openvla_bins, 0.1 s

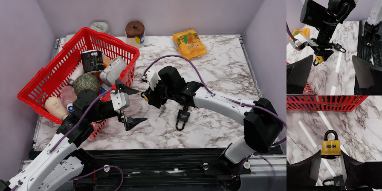R 40 7 928, -63 1 77, 47 -79 39, 49. L -12 34 742, 95 -22 21, 28 90 -33, 104. Camera 938, 0 -49 -87

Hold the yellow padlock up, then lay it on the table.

136 131 114 129 118 115 15 129 128 128 128 129 127 255
